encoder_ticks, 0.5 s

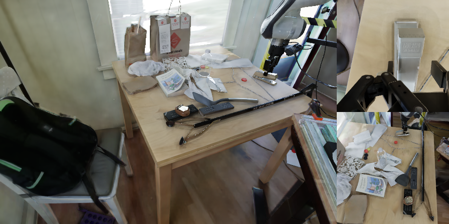R joints -60 49 -18 -96 20 140 -53, 648 155 55, -2 -2 -100, -82 58 1, 58. Camera -466 484 571, 75 18 -63, 25 -97 2
1362,2604,1844,961,2276,3636,1449,58

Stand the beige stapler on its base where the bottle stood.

1343,2647,1865,987,2292,3669,1444,58
